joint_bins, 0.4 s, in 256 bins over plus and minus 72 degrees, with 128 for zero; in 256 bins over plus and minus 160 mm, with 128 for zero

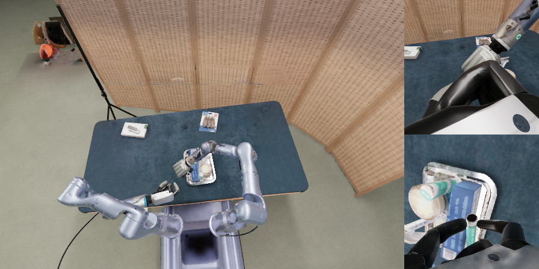R joints 81 -91 35 -65 -40 -39 -94, 329 42 93, 15 -34 -93, -27 89 -37, 14, tips 16 98 103, 5 113 138, -6 83 88, -24 75 84, -40 78 72. L joints -36 -54 20 -119 135 71 93, 215 127 246, 88 -23 -42, -24 -97 3, 33, tips -17 92 117, -6 121 143, 6 79 94, 21 77 76, 36 81 62. Camera -162 -35 1337, 52 -1 -85, -5 -100 -2

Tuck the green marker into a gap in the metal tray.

127 124 128 131 127 129 125 6 128 128 128 128 128 128 128 128 128 128 128 128 128 128 128 128 128 128 128 128 128 128 94 128 128 128 128 128 128 128 128 128 128 128 128 128 128 128
